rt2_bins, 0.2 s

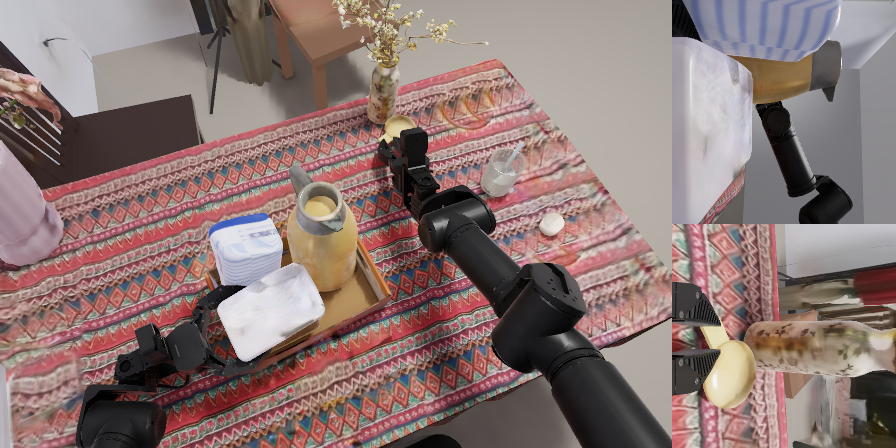R 786 -334 27, 88 -11 -47, -13 -99 0, 23. L 471 68 119, 9 -100 2, -100 -9 1, 104. Camera 222 31 925, 41 -16 -90, -37 -93 0

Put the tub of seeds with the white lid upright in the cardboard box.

0 126 125 128 126 128 129 198 128 128 124 130 127 129 67
